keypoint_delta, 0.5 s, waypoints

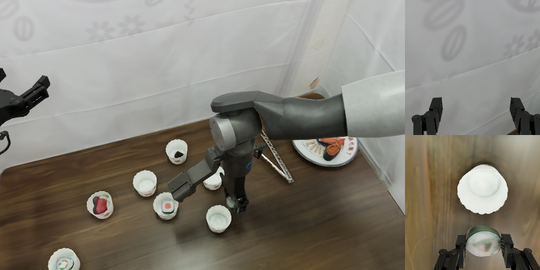R 69 700 295, 4 100 -9, -42 10 90, 38. L -292 385 370, 22 14 97, 97 0 -22, 72. Camera 801, 0 83 56, 100 0 0

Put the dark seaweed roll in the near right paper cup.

R488500490494501513506499487 L500501500500499500500499500
